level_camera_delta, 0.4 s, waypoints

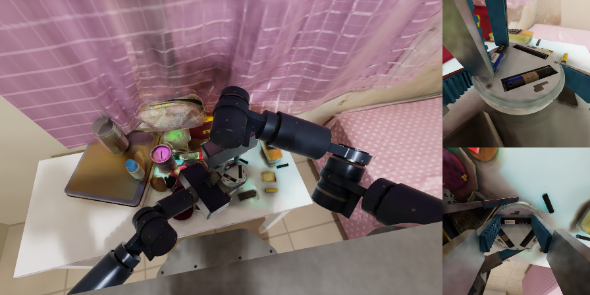R 25 632 300, 0 100 0, 87 0 49, 42. L 34 660 278, 74 38 56, 61 -1 -79, 91. Base. Head -10 60. Camera 701, 0 87 50, 100 0 0

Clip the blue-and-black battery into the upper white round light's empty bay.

R502505502500501499513 L499501500500500500484 B500500500 E500499
